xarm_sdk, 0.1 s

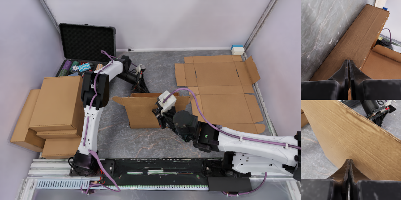R 197 17 220, 71 66 -24, 68 -74 0, 0. L 398 55 45, -20 -84 -50, 3 -51 86, 0. Camera -110 12 852, 49 3 -87, 1 -100 -3
right.set_servo_cartesian([196.6, 17.0, 219.7, 179.1, -76.2, 43.5])
right.set_gripper_position(0)
left.set_servo_cartesian([397.7, 55.3, 45.0, 120.1, 7.5, -9.2])
left.set_gripper_position(0)

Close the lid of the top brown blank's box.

right.set_servo_cartesian([232.8, 24.2, 213.6, 178.7, -70.8, 42.9])
left.set_servo_cartesian([397.5, 55.3, 44.9, 120.1, 7.6, -9.2])
